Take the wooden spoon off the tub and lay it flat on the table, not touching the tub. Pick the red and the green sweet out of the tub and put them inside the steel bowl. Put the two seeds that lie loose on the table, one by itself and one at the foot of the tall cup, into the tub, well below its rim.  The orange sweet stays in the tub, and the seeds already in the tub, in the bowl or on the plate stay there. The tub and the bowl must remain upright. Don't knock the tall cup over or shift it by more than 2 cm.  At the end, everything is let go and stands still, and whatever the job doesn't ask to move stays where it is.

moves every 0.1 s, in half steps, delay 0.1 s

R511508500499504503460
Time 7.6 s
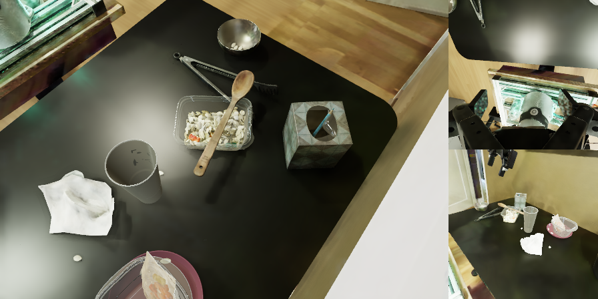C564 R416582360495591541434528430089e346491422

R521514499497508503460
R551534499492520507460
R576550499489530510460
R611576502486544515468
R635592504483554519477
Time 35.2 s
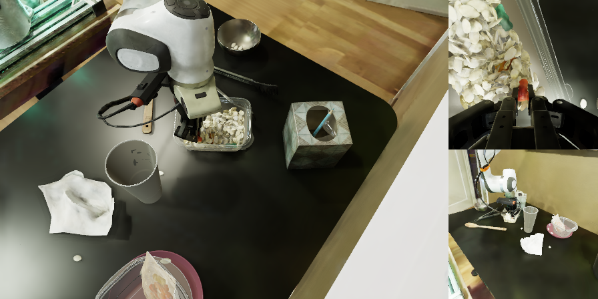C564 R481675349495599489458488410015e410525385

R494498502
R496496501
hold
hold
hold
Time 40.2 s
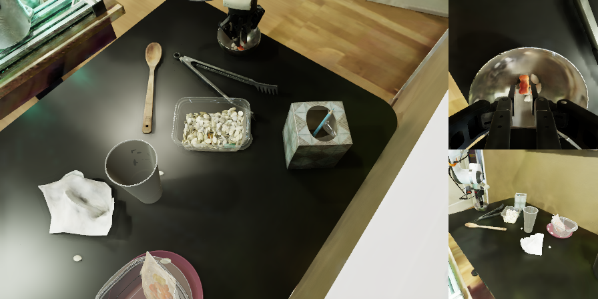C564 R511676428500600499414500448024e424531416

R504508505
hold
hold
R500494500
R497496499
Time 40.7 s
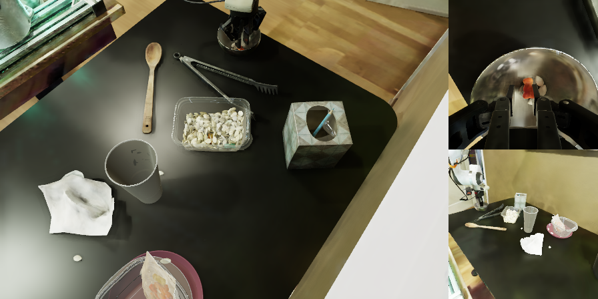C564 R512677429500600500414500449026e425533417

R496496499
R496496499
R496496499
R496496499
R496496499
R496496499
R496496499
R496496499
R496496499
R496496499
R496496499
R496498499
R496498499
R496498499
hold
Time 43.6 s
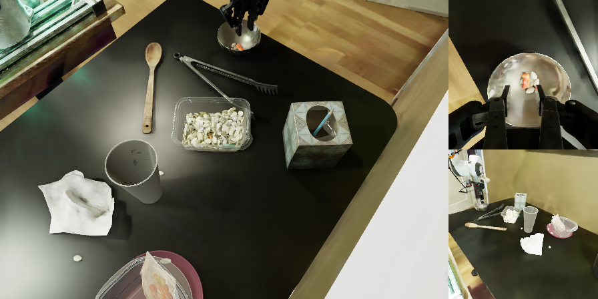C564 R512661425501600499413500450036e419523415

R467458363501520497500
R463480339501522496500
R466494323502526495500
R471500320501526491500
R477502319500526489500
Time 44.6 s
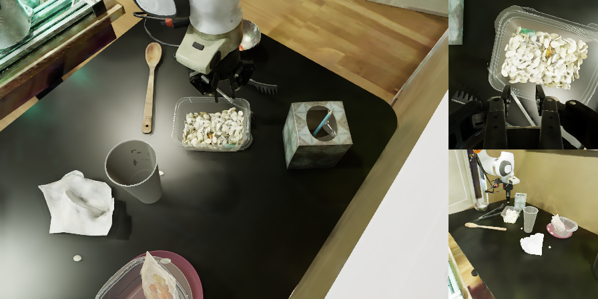C564 R498653361506600500402506481037e407516394

R520546412500522489500
R530558441501518491500
R536556468500514494500
R536550483500510494500
R536536487498508494500
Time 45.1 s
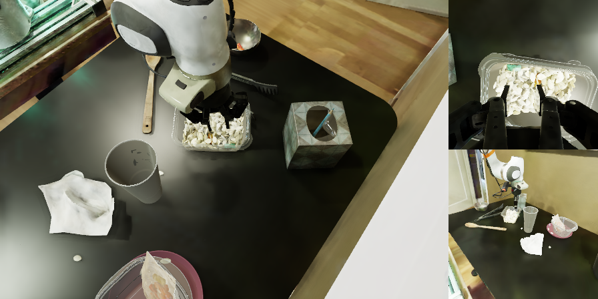C564 R496658347509600501401509493037e407520388

R533524491498506494500
R531516491497506497500
R529514492497506497500
R529514492497504497500
R527514493497504497500
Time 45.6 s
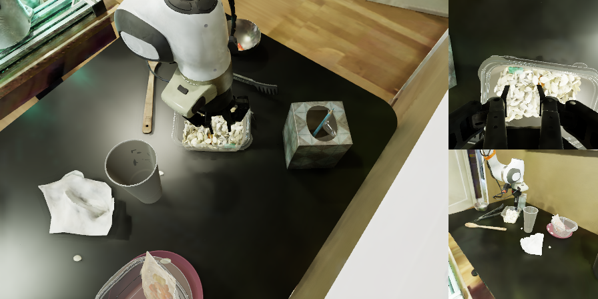C564 R497660347510599501401510494037e409522387

R523514492
R514512493
R508508493
R502502495
R499498496
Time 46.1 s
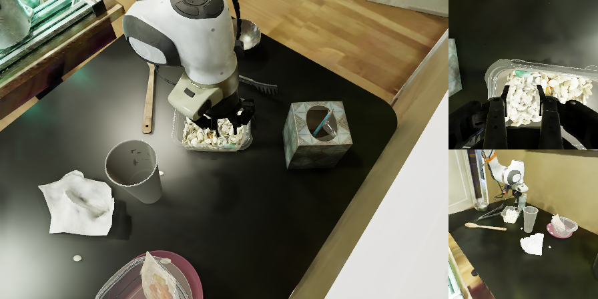C564 R501662346512599500401512495037e411524387

R497496499
R496496499
R496496499
R496496501
R496496501
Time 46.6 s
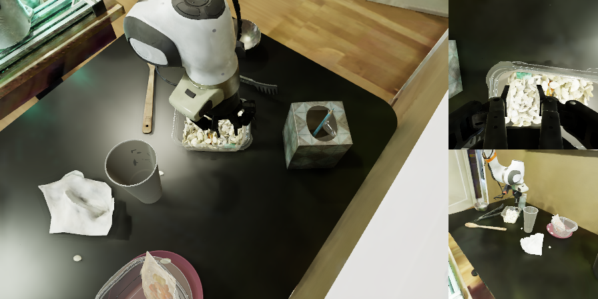C564 R501662346512599500401512495037e411525386

R496496501
R496496501
R496496501
R496502501
R497510503
R499526503
R499542503
R503558503
R505570502
R510568499
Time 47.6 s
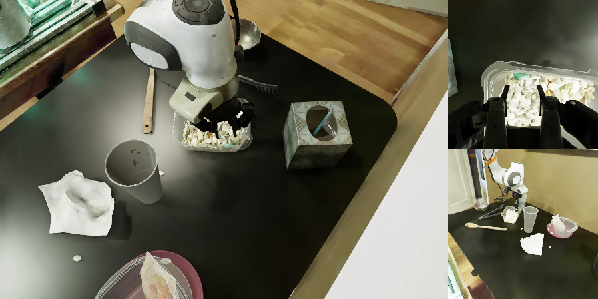C564 R500666346511599500401511495037e412526386

R514562497
R517548494
R517538494
R514528493
R513520493
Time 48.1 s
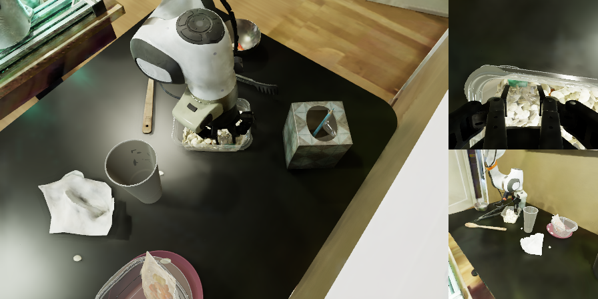C564 R500674347511599500401511495037e415532384

R513516493
R511514494
R509512497
R509512497
R508512497
R508512497
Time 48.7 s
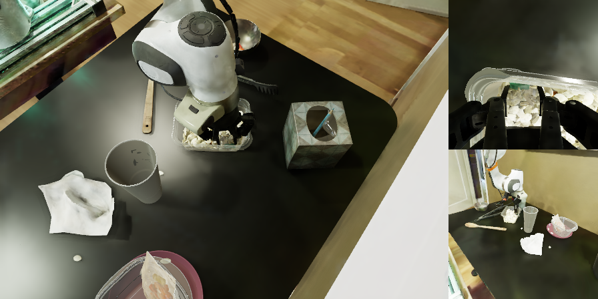C564 R501675347511599500401511495037e415533384

R505510496500502500464
R503506497500502500464
R501502497500500500467
R500502500500500500474
R498502501500500500474
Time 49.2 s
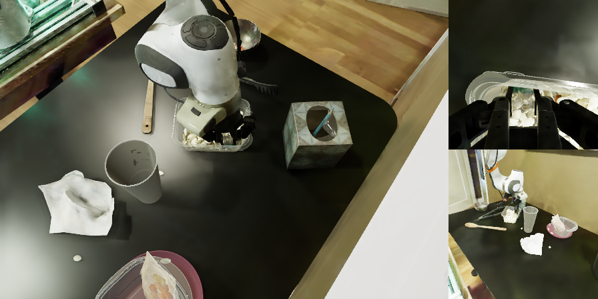C564 R502676346512599499401512495027e416534384

R498502501500500500474
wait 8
R498498501
R496496501
R494484502
R493470505
R486442507
R481416511
R476390529501496502490
R470376549501492504490
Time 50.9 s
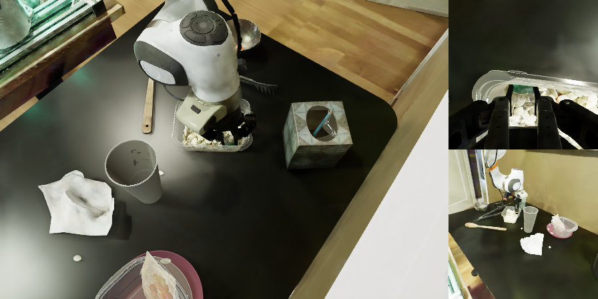C564 R503673346513599499401513495027e415532385

R470384589503484508490
R473396622501476508490
R480424662500466511490
R486446685500460513490
R491462698498458513490
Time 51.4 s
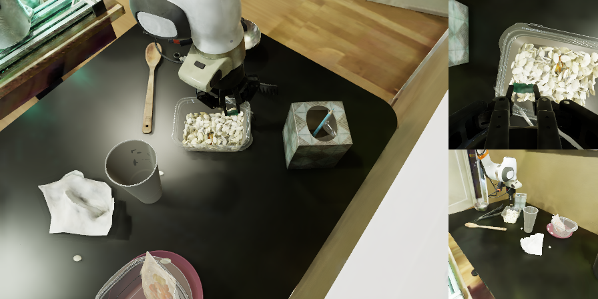C564 R504658362511599499402511482027e411521393

R493470697498456513490
R495472692498456513490
R497470685498456513490
R498472677498456513490
R502474669498456511490
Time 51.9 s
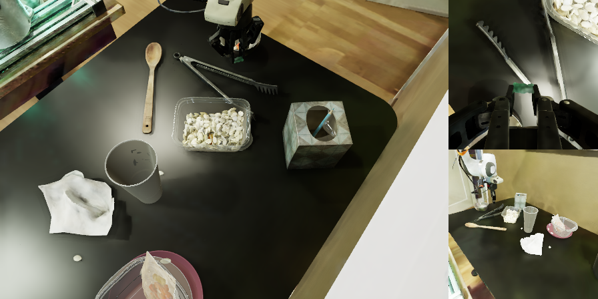C564 R507658401506600500411505455027e413518406

R506490644498462511490
R508510620499468509490
R509540580499478509490
R507568550500484506490
R506580523500492506490
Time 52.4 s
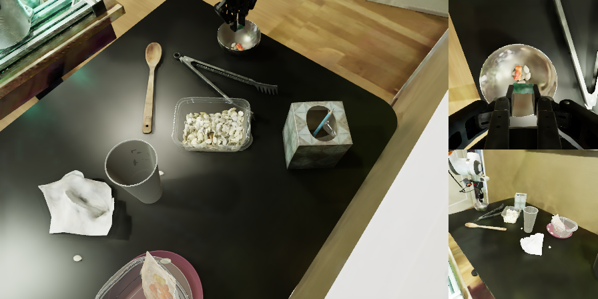C564 R508660427501600500423501436027e416520415

R509584507
R513566500
R516548498
R516524498
R515508501
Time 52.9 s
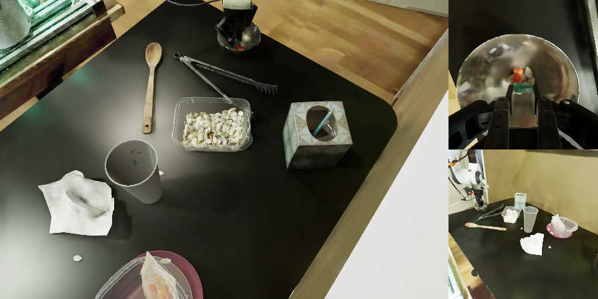C564 R507676429498600501424499434027e423530415

R513496502
R511488502
R509488501
R508488499
R508488499497498499514
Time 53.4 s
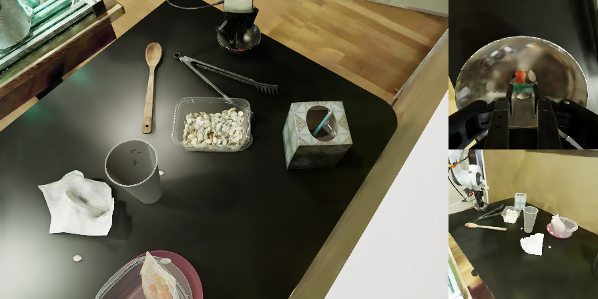C564 R508678429499600501424499434027e424532415

R508488499497498499511
R506490500499500498511
R502492499500500500505
R499494498
R497494499
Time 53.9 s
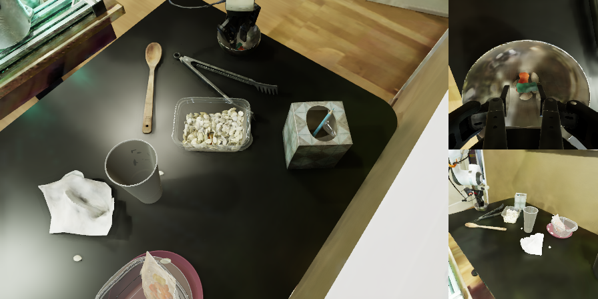C564 R509677429500600500425500434038e424531415

R496494499
R496496499
R496496499
R496496499
R496496499
R496496499
R496496499
R496496499
R496496499
R496498501
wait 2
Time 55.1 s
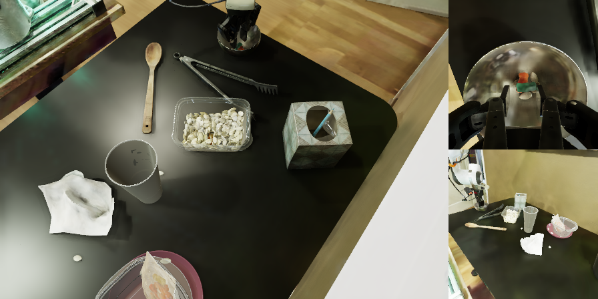C564 R509676429499600500425499434038e424531415

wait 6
R500498500
R500496500
R502482499
R502468499
R499440498
R495416498
R476402485501498502500
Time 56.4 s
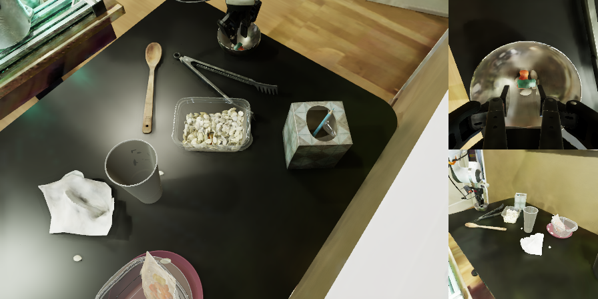C564 R509671429500600500425500434038e422528414

R459396474501494502500
R426412452501490502500
R400432433503488501500
R368458413503484501500
R351478400504480501500
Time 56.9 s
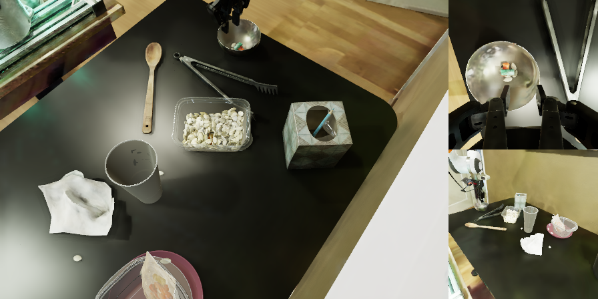C564 R500655421499600498428498431038e411515411

R343488392504478499500
R342492388505478496500
R353488384504478494500
R364486378504478492500
R380484368502478493500
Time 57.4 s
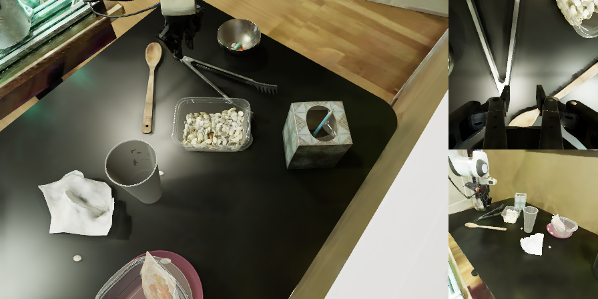C564 R471655398496600499437497422038e396504405

R392484360502478493500
R405484351502478493500
R413486342499478492500
R419488335499478492500
R420490333499478492500
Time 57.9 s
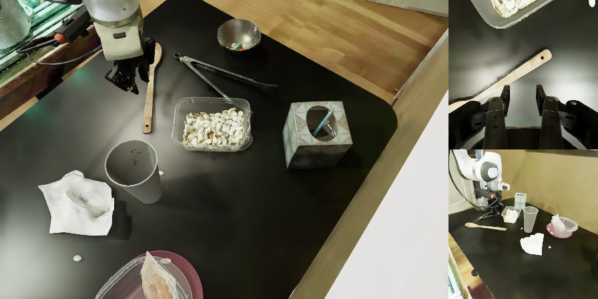C564 R447654370496600500449498414038e383499398

R426492331499478492500
R431492327499476492500
R445494318500476494487
R459496311498476494487
R474502304501478496489
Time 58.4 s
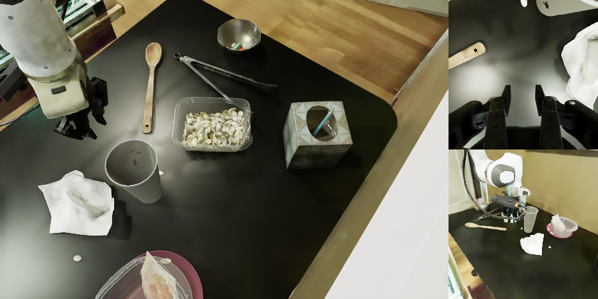C564 R428652339498600500461499408031e376499390

R484510298501478497500
R491516291503478497500
R494522288503476497500
R498536301503478497500
R500548318503480497500
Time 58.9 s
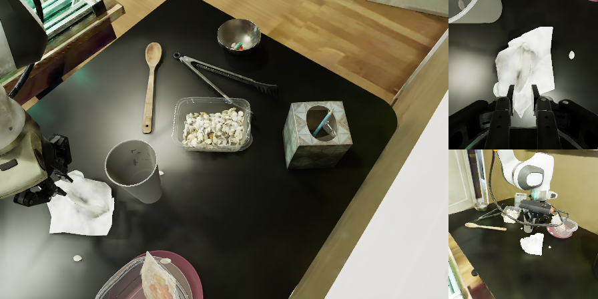C564 R420650305498600499474498403025e373506377

R508574353503486497500
R512594382503488497500
R516614418502492499500
R516624443502494499500
R517618458
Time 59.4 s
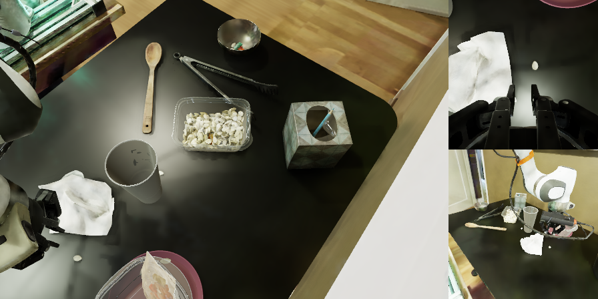C564 R418661286499600501481501402025e374518362

R516608461496496499500
R514586461493496498500
R512566462494496500500
R511548464494496500500
R511536464492496501500
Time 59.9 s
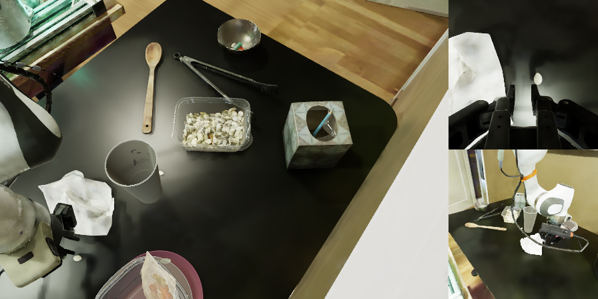C564 R418676286500600503481503402025e377528355

R509530465492496501500
R508528468492496501500
R508528470492496501500
R508528470494496500500
R507528470494496500500
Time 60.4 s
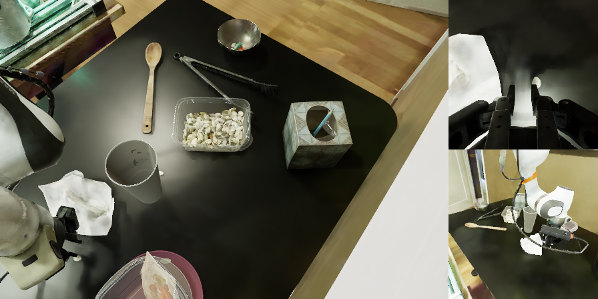C564 R419678285500600503481503402025e377530354

R507526470494496500500
R507524472494496500500
R507524472492496501500
R507522470492496501500
R507520476494496500500
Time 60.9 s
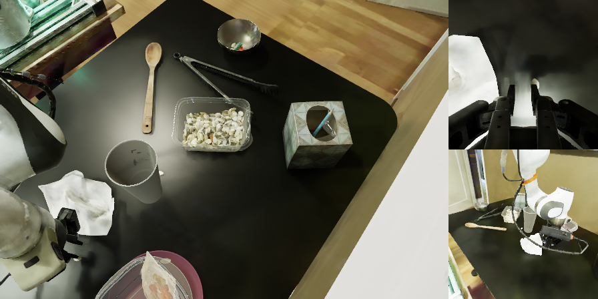C564 R419680284500600502481502402025e378532353

R505516483
R503512490
R501512496
R499512498
R498510501
